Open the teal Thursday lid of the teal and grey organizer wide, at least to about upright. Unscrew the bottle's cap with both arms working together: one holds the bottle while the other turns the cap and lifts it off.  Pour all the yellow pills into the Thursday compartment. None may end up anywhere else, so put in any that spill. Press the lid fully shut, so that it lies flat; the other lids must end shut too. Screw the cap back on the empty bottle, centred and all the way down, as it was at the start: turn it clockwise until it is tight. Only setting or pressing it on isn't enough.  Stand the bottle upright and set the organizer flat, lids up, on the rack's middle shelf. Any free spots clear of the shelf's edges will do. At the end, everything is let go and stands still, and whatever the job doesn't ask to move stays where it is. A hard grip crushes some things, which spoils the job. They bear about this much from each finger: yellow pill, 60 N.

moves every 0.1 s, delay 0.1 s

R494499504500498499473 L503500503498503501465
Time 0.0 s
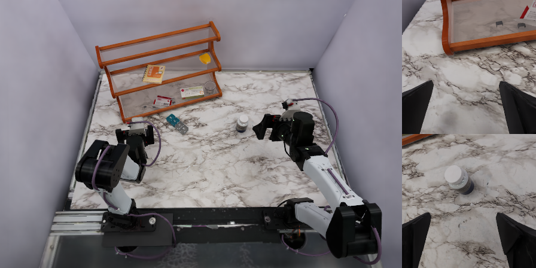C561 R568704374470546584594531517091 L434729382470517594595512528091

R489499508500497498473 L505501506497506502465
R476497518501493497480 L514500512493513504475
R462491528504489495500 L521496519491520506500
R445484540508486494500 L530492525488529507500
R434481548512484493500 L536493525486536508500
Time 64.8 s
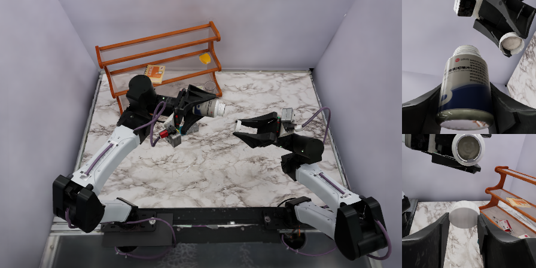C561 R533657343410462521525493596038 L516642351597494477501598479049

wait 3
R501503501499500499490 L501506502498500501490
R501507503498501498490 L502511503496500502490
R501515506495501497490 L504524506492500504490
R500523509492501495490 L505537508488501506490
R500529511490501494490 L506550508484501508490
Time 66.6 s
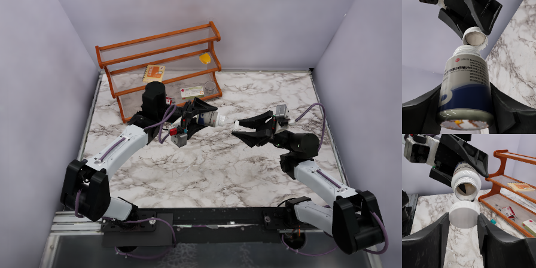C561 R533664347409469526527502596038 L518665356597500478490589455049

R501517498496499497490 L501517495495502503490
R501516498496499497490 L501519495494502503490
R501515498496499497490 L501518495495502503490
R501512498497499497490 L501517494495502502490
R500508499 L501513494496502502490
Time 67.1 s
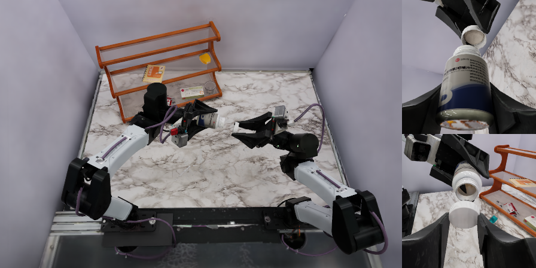C561 R533667347408471527527504596038 L518668356597501478488587452049

R500504499 L501511494497502501490
L502507495498502501490
L502507495
L501506495
R500498499 L501505496
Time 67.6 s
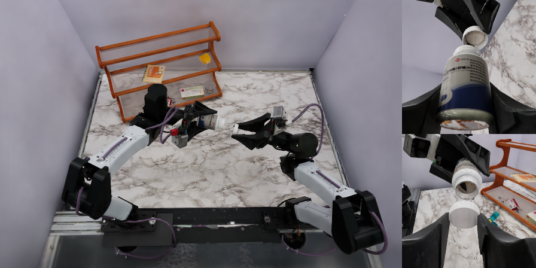C561 R533669347407474526526505596038 L518670356597501478487586450049

L500504497
L500502498
L500501498
hold
hold
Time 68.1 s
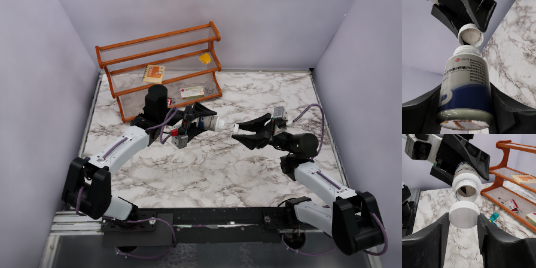C561 R533668347407473526526505596038 L518671355597502477487585449049

hold
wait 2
R497499501
R494498500
R490497501
R488495502
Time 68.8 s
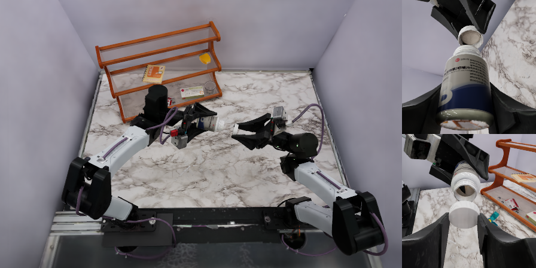C561 R533669347407474526526505596038 L518671355597502477486585449049

R488492504
R489490506502501502490
R490488507502502502490
R489487507502502502490
R491485506503502503490
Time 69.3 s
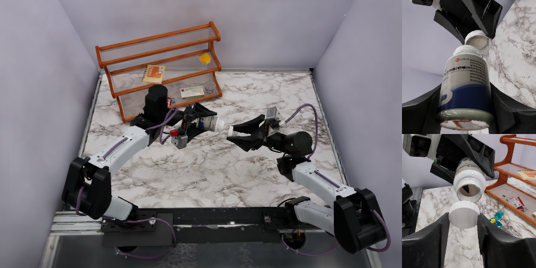C561 R529671346407476526525507597038 L518671355597502477486585449049

R492485507503502503490
R493486507503502502490
R495485506504501502490
R496484505504501502490
R497485505504501502490
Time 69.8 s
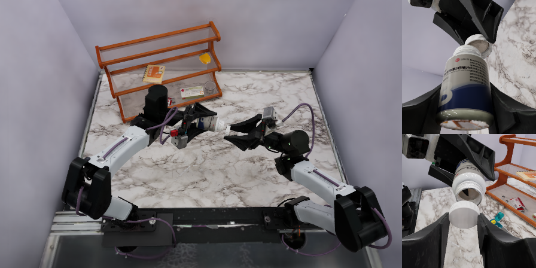C561 R527670347407475527525508596038 L518671355597502477486585449049

R497486504503501502490
R497486504503501502490
R498488503503501502490
R498494502
R499498501
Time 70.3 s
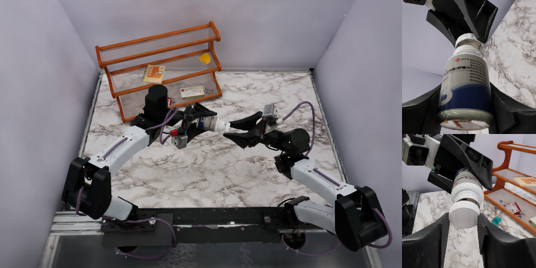C561 R526667348407473527526505596038 L518671355597502477486585449049

hold
R500498500
R501498499
R501498499
R500498499
R500498499
R500498499
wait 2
L501499500500500500504
R500498500
R498498501500499500490
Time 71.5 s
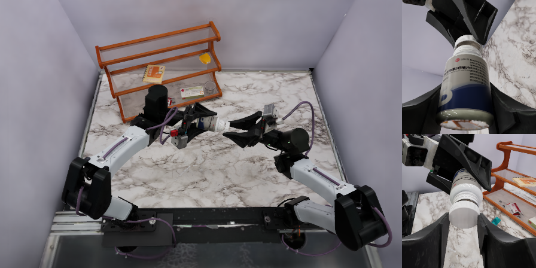C561 R526667348408473527527505596038 L518671355597502476486585449049

R496498501
R494500502499498500490
R493503502
R492504503
R491501502
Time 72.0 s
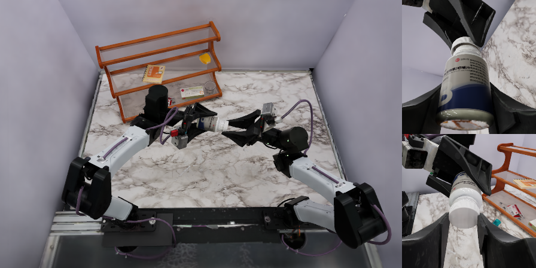C561 R525667349407473526525505597038 L518671355597502476486585449049

R492499502500501500490
R493499503 L499499502
R496499502 L499499502
R497499502
R497500502491500502490
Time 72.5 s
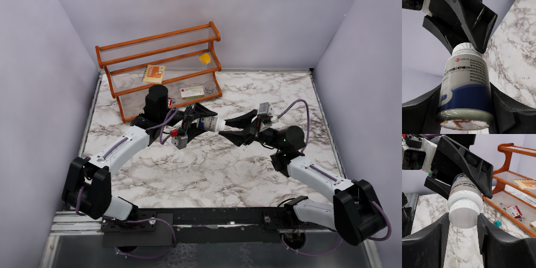C561 R523666349407473526526505596038 L518671355597501476486585449049

R498500501484499504490
R498500502473499507490
R498501502463498509490
R498501501457497510490
R499501501454497511490
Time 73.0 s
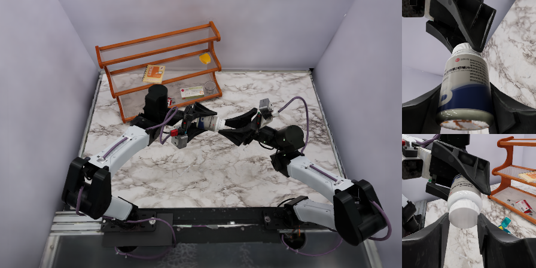C561 R523666350409473532525525594038 L518671355597502477487585449049

R499501500452497512490
R499501500451497512490
R499501500451497512490
R499502500451497512490
R499502499452497512490
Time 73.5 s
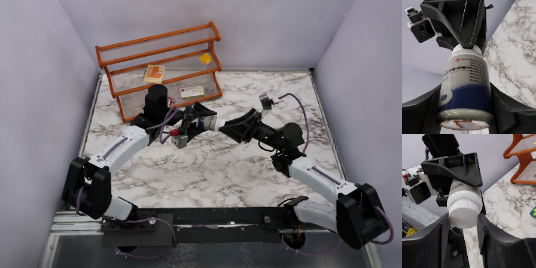C561 R523666352411481542518570569038 L518671355597502477487585449049

R499502499452497513490
R500501499451497513490
R500501500451497513490
R500501500451497513490
R500501500452497513490
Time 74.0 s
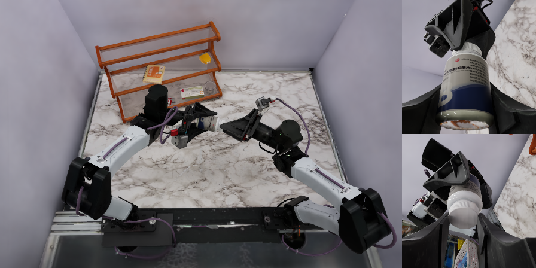C561 R523667353412492547505597526038 L518671355597502477486585449049

R501501500459498511490
R501501500465498509490
R501500500476499506490
R501499500481499506490 L500498501504500499500
R501497500485500505490 L501496500506501498500
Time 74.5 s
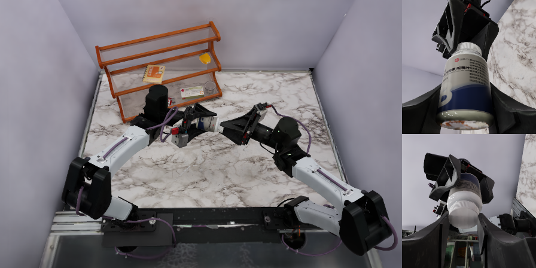C561 R523668353412501547498600493038 L518672355597502477485582444049

R501497500486500505490 L501496500507501498500
R501497501488500505490 L501496500506501498500
R501497501488500504490 L501496500506501498500
R501498501489500504490 L500496500505501498500
R501498501490500504490 L500496500504501498500
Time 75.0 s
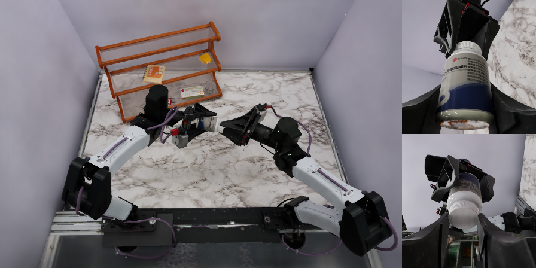C561 R523668353412503547496599488038 L518672355597502477486583447049

R501499501493500503490 L500497499
R501500501496500501490
R501502501
R500502501 L500502498496501501500
R500503500 L500502498496501501500
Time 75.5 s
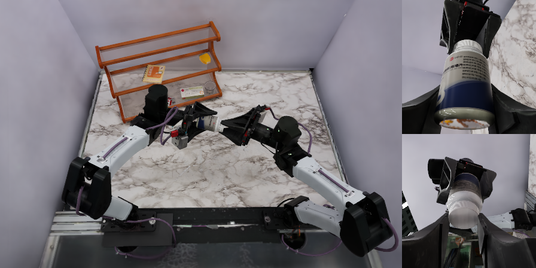C561 R523667353411503546493598479038 L518671356597502477487587452048

R500503500 L499503498496501501500
R500503500 L500502498496501501500
R500503500 L500502498497501501500
R500503500 L500502498497501501532
R500502500 L500502498497500501532
L499502499497500501525
R500499500503500500490 L499502503497498501500
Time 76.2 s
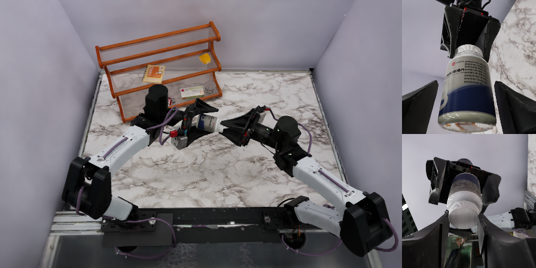C561 R523668353411505546494597477038 L518670354597501475486586451079

R500498500504500500490 L499503503498497501500
R500498500504500500490 L499502504498497501500
R500498500504500500490 L499502504
R498499501505501499490 L497504506498495502500
R496500503505501498490 L496506508497493503500
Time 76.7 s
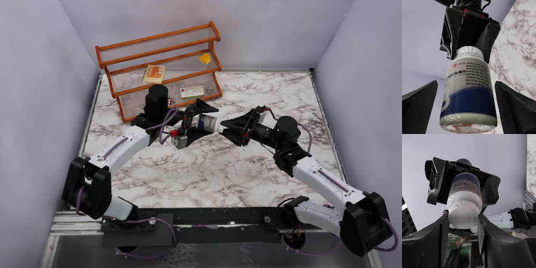C561 R523668353411505546494597478038 L518671354597501475486585450079

R493505507507503493490 L494510512495488505500
R490507511509505490490 L491514514492483508500
R486510514513506484490 L488520517489478511500
R483516516514507480490 L485525518486474514500
R483524518515507475490 L483533519484473517500
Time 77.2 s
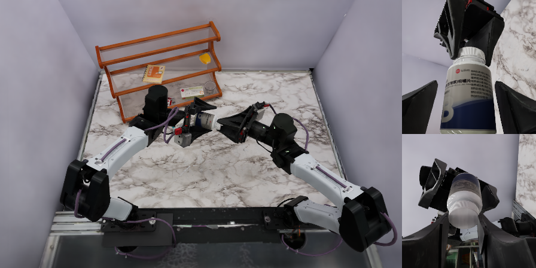C561 R521670357414508551502599489038 L517673359599506489489582444079

R485529518515508472490 L483539519483473520500
R487532516515507469490 L483543518483474522500
R489532515516506468490 L484540516484476523500
R492532513516505466490 L486533515487478523500
R495533512516504466490 L487531515489480523500
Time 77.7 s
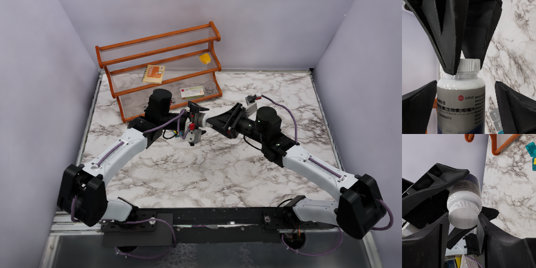C561 R514677363423522560533594507038 L512685365595528514491568427079

R497531508514502467490 L488533513490483522500
R499528506512501470490 L489533510491485521500
R501522504509500476490 L489525508494488517500
R502517502507500481490 L492516506496491513500
R503511499504500487490 L493508505498495508500
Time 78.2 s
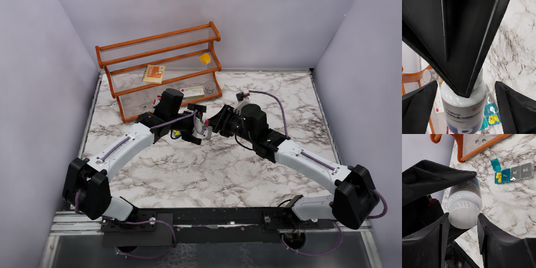C561 R511685366434536566562576520038 L510694368582551525489557419079

R501507498502500492490 L496504504500497505500
R500503496501499496490 L497502502500498503500
R499502496 L499500502
R498501496
R498501496
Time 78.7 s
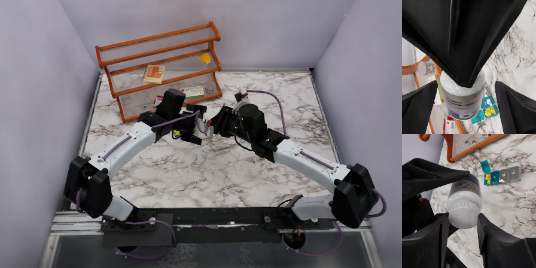C561 R512687367437539567567571522038 L508696369578556528490556417079

R498501496
R498500497
R499499498
hold
R500498500
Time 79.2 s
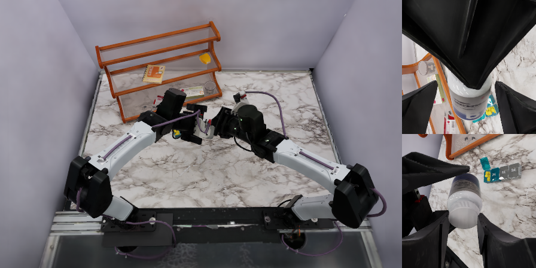C561 R512688366437540566568570522038 L508696369578556528490556418079

R500498500
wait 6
L500500500500501500460
L500500500501501500460
L500500500500501500466
L500499500501500499486
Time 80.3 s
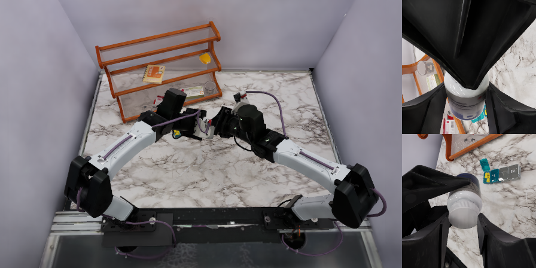C561 R512688366438540567568570522038 L508696369578557528489555417050

L500499500501500499486
L500499500501501499486
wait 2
L502499499
L502499499
hold
R500500500499500500521
R500500500499500500521
R503498499500500500518 L500500500
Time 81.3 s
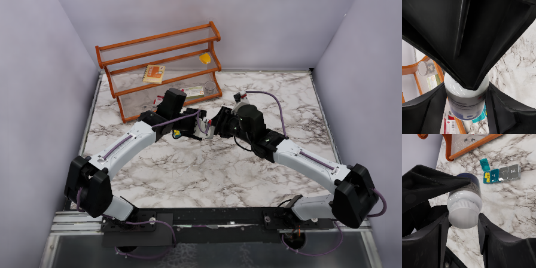C561 R512688366438540567568570522048 L509696369578556528489556418050

R506496498 L497502500
R511493494 L492506503499499501490
R516491491 L487509507
R519493490 L478513518499493501490
R520497490497501498500 L472517526499489500490
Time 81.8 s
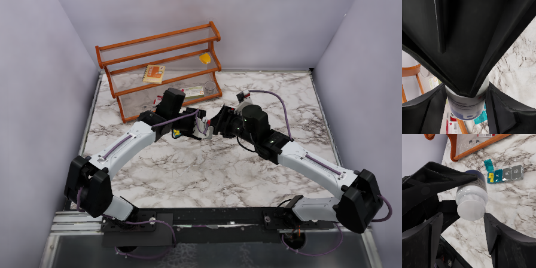C561 R514682363436537567566571524058 L508696370579555528489557419050

R516507495497499494500 L467517537501480499490
R510515499497497491500 L464517545502474497490
R501522506500490485500 L460512553503465494490
R494523511502485481500 L455506559504458492490
R487528518506477476500 L450499559505454488490
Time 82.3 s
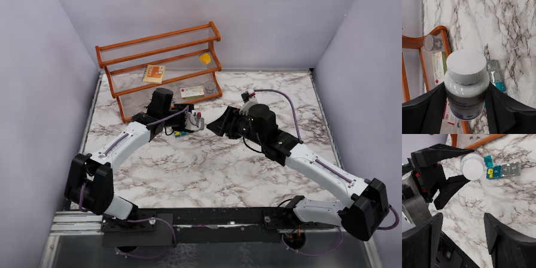C561 R516680361435539565568567528058 L496701382572552546509559420050

R485534520507471472500 L447493557507452485490
R484539521509466472500 L443490552508451481490
R486542520510462473500 L442487547510452479490
R487545519511459476500 L440484541511453476490
R488546519511456478500 L439481536513454474490
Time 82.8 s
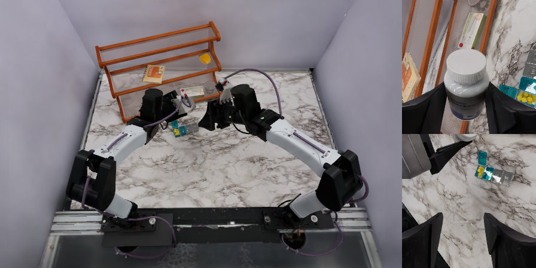C561 R507689370429553547570543557058 L479701399547537580554560440050

R488548520512454483500 L437478530515455471490
R489549520512453487500 L436477525517456470490
R491553518512452492500 L436476518519458468490
R491554517511452496500 L436475513520459467490
R492555516511452503500 L436474506522462466490
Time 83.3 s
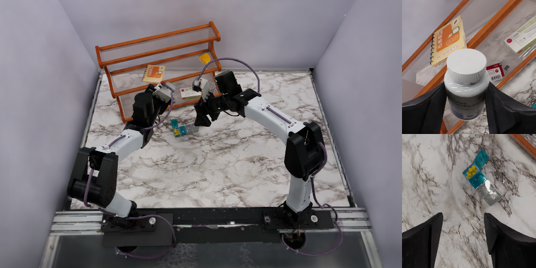C561 R500703381423561518536520591058 L460696407513515598587545481050

R492555515511453507500 L436473502524463466490
R495552509509458511500 L441476497523467468490
R497546505508463514500 L447478495522471470490
R500535497504472513500 L458482494519477476490
R501525495502479512500 L466486494515481481490
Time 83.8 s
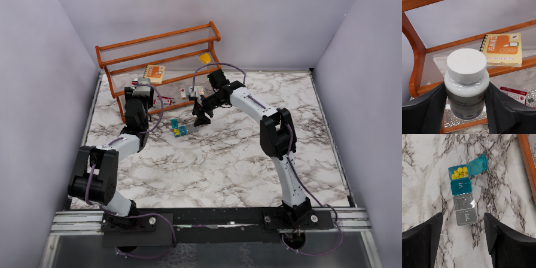C561 R496721390417555488488504599058 L443689407480493598597514521050

R503515492499487509500 L476493495510486487490
R504509492497492506500 L482497497506490491490
R506508492495495504500 L485501498503492493490
R507509492493497502500 L487503499502493495490
R507510493493498501500 L488505499501494496490
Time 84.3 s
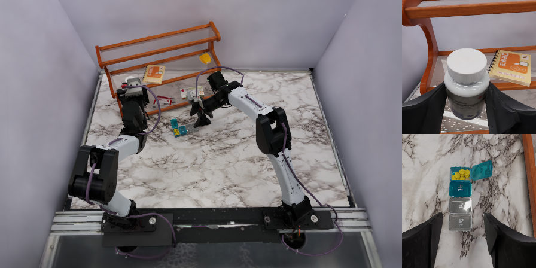C561 R495724390415549480475496597058 L438685406470486594595501530050

R507511493492499501500 L488505499500494496490
R507511494493499500500 L490505499500495497490
R505509495494500500500 L493503499500496498490
R502506496496500500500 L497502500
R499501497
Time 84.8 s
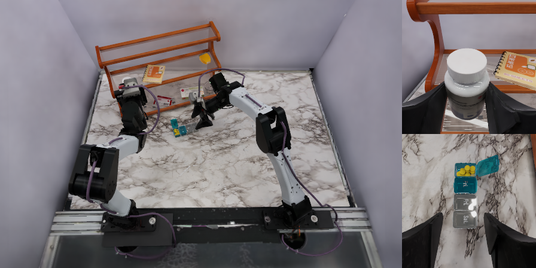C561 R497726389415547476474501596058 L435686406465486593594498535050

R499500498
hold
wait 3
L500499503
L499499506
L496499514
